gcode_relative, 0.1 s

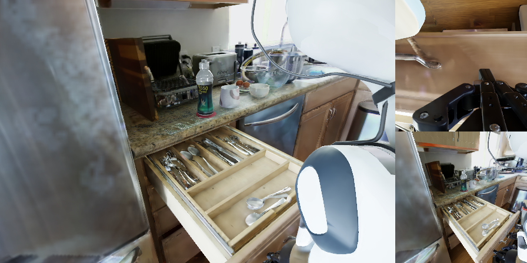R 209 377 -96, 43 -36 -83, 39 90 -18, 0. Camera 152 650 340, 61 -65 -46, -74 -67 -4

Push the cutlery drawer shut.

G91 G1 X3.4 Y-0.6 Z0.2 A0.0 B0.0 C0.0 S0.9
